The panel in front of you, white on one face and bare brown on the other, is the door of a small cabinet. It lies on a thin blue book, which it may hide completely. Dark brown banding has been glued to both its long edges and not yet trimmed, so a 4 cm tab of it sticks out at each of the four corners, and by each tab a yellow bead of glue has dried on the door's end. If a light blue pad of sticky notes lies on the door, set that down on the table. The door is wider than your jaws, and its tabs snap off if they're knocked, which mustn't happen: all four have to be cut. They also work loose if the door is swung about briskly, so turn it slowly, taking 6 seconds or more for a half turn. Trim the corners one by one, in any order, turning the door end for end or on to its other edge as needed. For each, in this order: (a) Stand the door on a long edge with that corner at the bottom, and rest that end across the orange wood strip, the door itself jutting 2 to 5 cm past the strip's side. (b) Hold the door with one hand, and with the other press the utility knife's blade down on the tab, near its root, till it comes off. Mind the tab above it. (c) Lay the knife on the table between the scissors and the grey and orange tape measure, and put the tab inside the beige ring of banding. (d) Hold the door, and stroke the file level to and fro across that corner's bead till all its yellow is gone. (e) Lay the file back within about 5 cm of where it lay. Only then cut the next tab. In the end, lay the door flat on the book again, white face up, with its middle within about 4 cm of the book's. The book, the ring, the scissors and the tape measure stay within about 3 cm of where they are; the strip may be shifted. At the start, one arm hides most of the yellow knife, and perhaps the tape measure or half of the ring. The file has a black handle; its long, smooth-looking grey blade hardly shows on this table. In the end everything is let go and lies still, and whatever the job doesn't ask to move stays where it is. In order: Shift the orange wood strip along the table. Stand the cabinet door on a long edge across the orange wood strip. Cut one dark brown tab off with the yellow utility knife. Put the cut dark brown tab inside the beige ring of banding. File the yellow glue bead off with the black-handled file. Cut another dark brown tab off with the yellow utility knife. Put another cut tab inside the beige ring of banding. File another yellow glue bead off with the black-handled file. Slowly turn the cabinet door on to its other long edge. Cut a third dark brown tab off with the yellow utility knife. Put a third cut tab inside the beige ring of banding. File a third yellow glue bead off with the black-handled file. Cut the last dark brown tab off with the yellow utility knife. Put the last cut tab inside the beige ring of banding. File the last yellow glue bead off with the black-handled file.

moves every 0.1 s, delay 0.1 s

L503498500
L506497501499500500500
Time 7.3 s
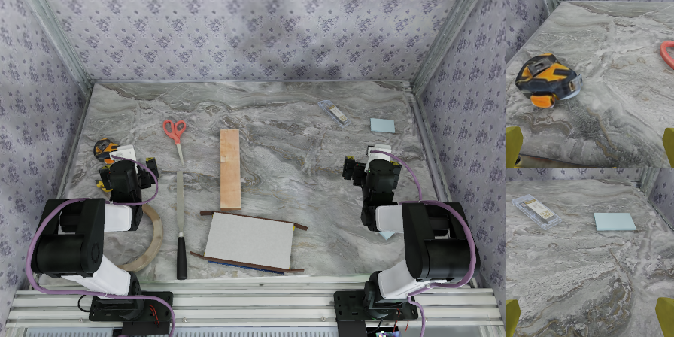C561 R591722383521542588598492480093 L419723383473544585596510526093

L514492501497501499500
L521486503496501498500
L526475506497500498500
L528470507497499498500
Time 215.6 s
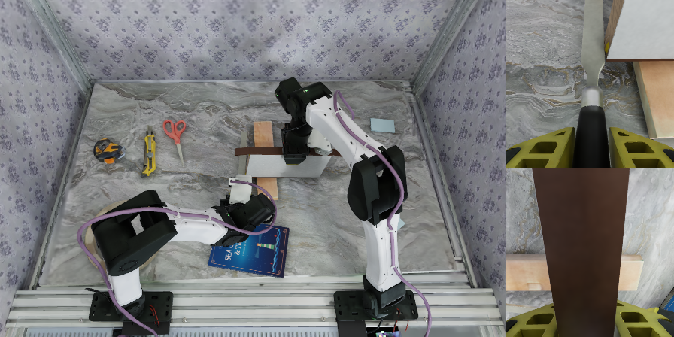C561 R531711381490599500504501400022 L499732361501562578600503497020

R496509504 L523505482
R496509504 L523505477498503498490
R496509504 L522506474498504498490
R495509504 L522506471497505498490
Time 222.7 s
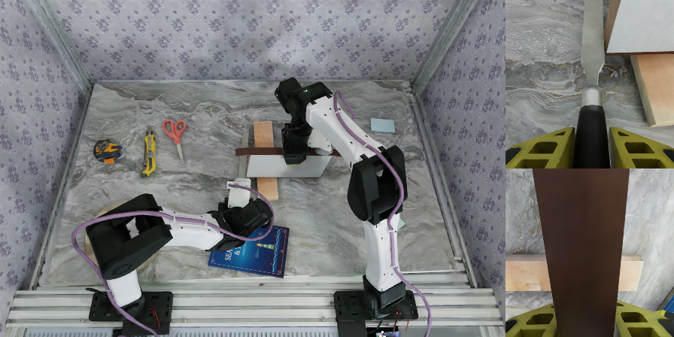C561 R532711381490600500505501400022 L499732357504561579600502494020

R495509504 L520510471498502500490
R495509504 L520510469497503500490
R495509504 L512508473496502499490
R495509504 L505506478496501499490
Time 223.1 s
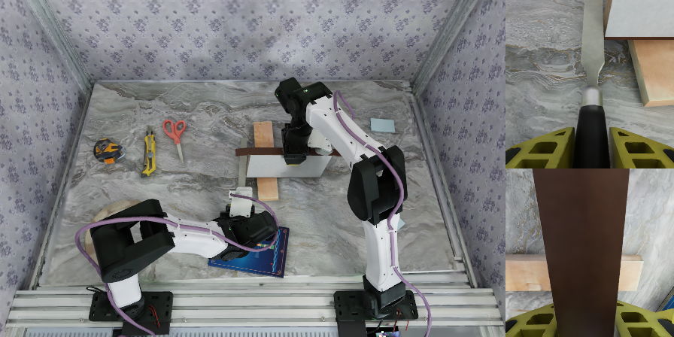C561 R532711381490600500505501400022 L499732352501560580600503497020

R495509504 L500503492496501499490
R495509504 L496501503497501500490
R495509504 L496500516497501500490
R495509504 L499499527497502501490
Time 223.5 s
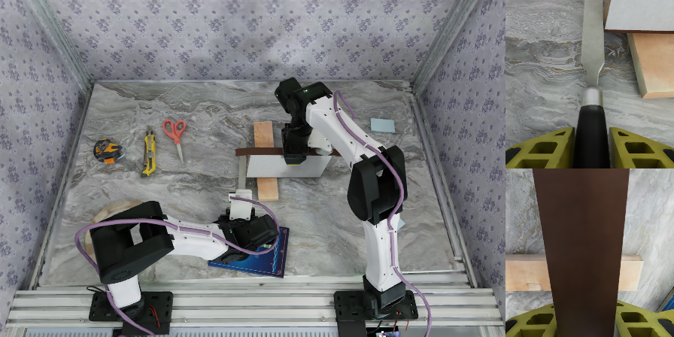C561 R532711381490600500505501400022 L499732352502561579600501497020

R495509504 L503500526
R495509504 L510500521
R495509504 L516504505500503501490
R495509504 L516511494499502503490
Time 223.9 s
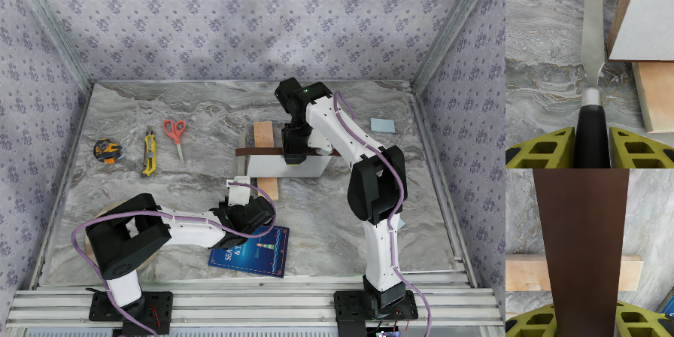C561 R532711381490600500505501400022 L499730359503562579600499497020

R495509504 L514515485499502503490
R495509504 L516514479499501503490
R495509504 L517514473498502502490
R495509504 L519513470497503502490
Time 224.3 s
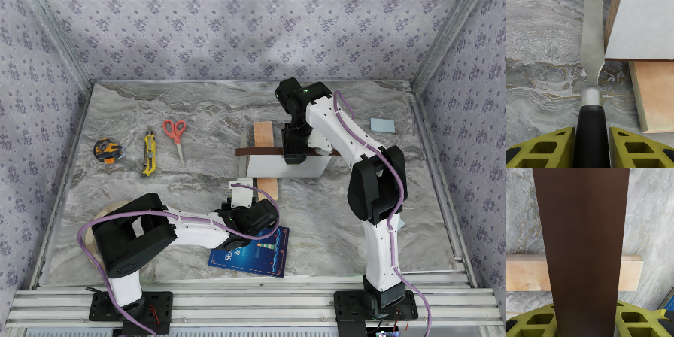C561 R532711381490600500505501400022 L500731357500560580600501500020

R495509504 L519512469497503501490
R495509504 L519512468497504500490
R495509504 L511510472496505500490
R495509504 L503509476496505500490
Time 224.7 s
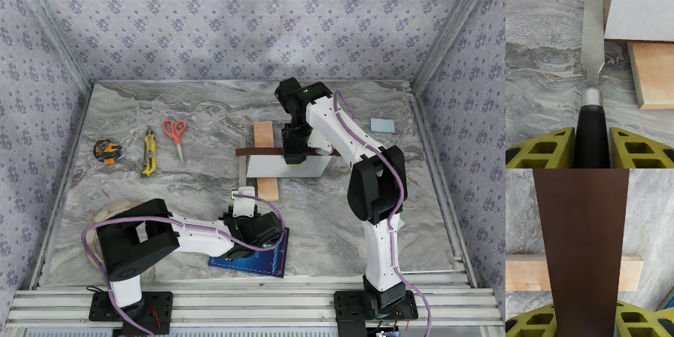C561 R532711381490600500505501400022 L501732352498560580600502501020

R495509504 L490506480496506500490
R495509504 L479504483496506500490
R495508503 L469497494497505500490
R495508503 L464493505
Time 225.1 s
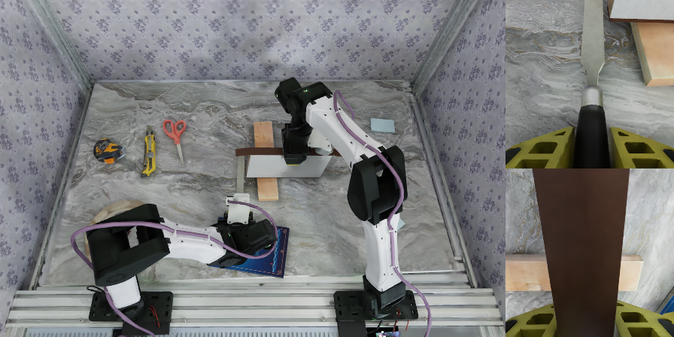C561 R532711381490600500505501400022 L497732348502562578600501497020

R496507503 L468495509
R496507502 L474496512500501503490
R496507502 L482498512500502503490
R496506502 L483498513500502503490
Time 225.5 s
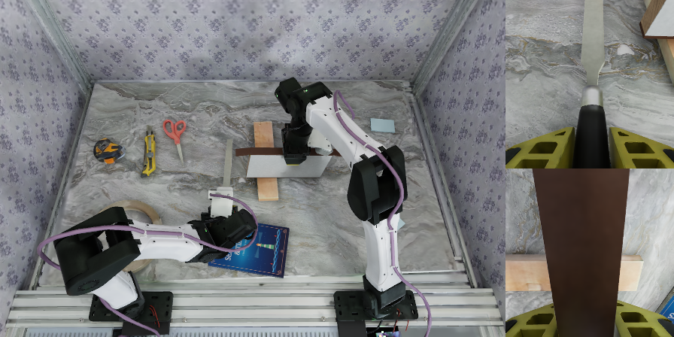C561 R532711381490600500505501400022 L488729351503562578600499497020

R496506502 L485498511500502503490
R496506502 L488499508499503503490
R496506502 L492500505499503502490
R496505502 L494501504499502502490
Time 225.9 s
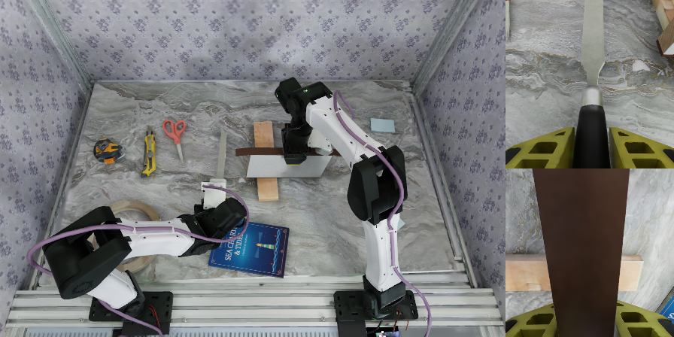C561 R532711381490600500505501400022 L483727356503562578600500497020

R496505502 L495502503
R496505502 L495502504
R497505501 L494500505
R497504501 L494499506
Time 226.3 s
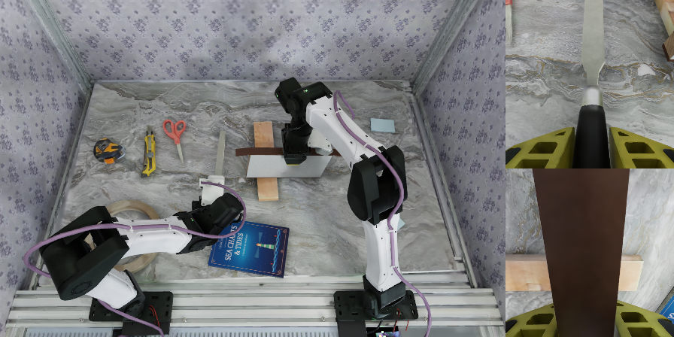C561 R532711381490600500505501400022 L481727358503563578600501496020

R497504501 L496499504
R497504501 L499500502
R497504501
R497504501
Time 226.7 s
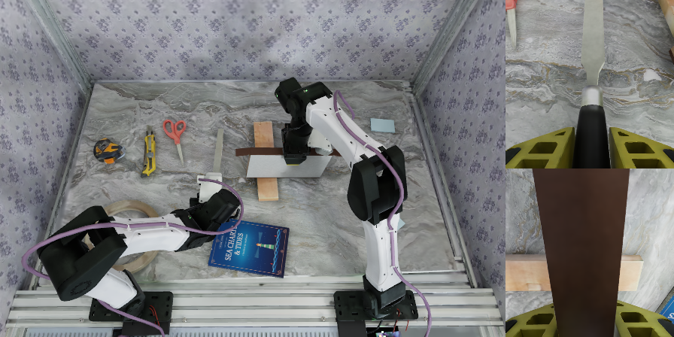C561 R532711381490600500505501400022 L481727359503563578600502495020

R497504501
R497504501
R497504501
R497504501
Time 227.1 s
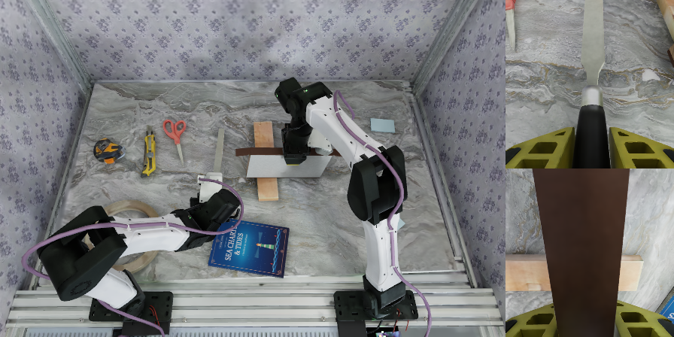C561 R532711381490600500505501400022 L481726359503563578600501495020

R497504501
R497504501 L499501499
R497504501 L499502499
R497504501 L499502499
R497504501 L499501499
R497504501
R497504501
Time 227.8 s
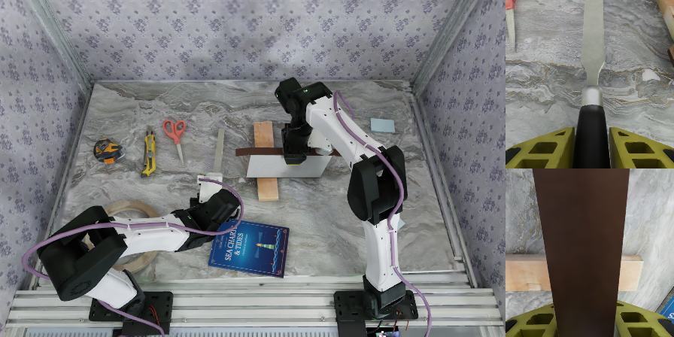C561 R532711381490600500505501400022 L481727359503563578600501495020

R497504501
R497504501 L497502499499499501490
R497504501 L494503498499497501490
R497504501 L485505491498494502490
R497504501 L476507484497491504490
R497504501 L466506474497489505490
R497504501 L461504468498487506490
R497504501 L463502467499488506490
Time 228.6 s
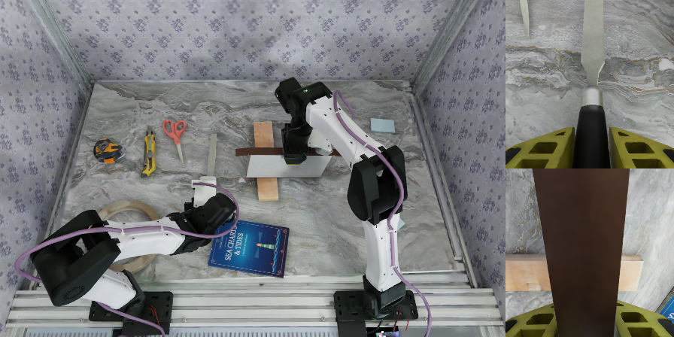C561 R532711381490600500505501400022 L475728355499565576600502500020

R497504500 L463500465500488506490
R497504500 L461499464500489506490
R497504500 L463499467501490506490
R497503500 L464497469502490504490
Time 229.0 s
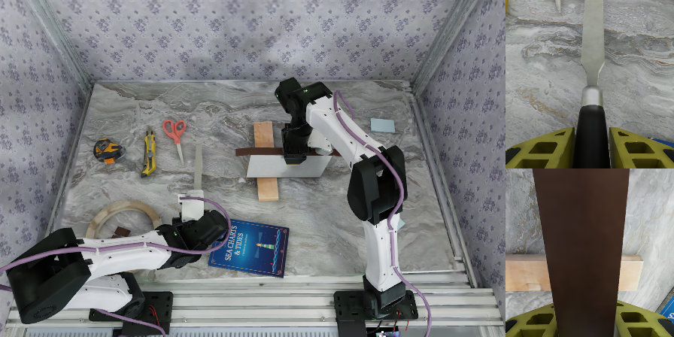C561 R532711381490600500505501400022 L468727345495565575600501506020

R497503500498501500490 L466496469503489502490
R498502499 L471497469504490500490
R498501499 L474499472505491499490
R498499499 L478506477505493501490
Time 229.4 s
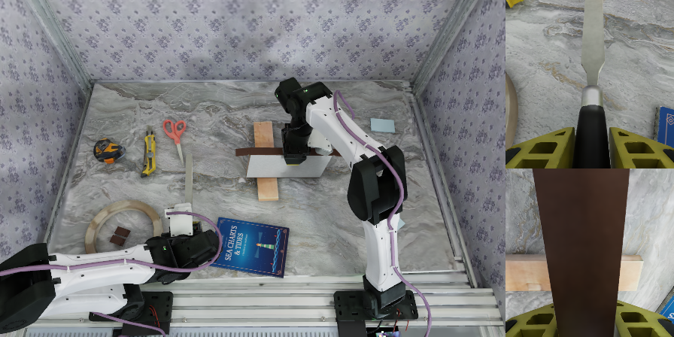C561 R532711381490600500505501400022 L465726336496565576599495509020

R498498498 L481510481504496502490
R499496497 L485513487504497504490
R500495496497501499490 L488513492505499505490
R500493497497501499490 L487514497505498507490
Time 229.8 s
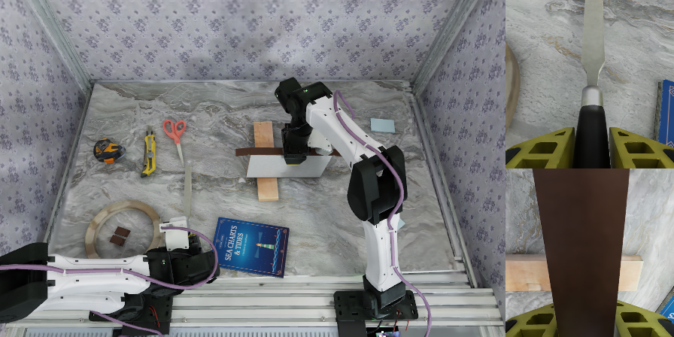C561 R532711381490600500505501400022 L464730329499565576599491509020

R501490497497501498490 L487513500505498507490
R501490496497501499490 L490506502505497505490
R501489496 L491504503505498505490
R501487497 L490504503505498506490
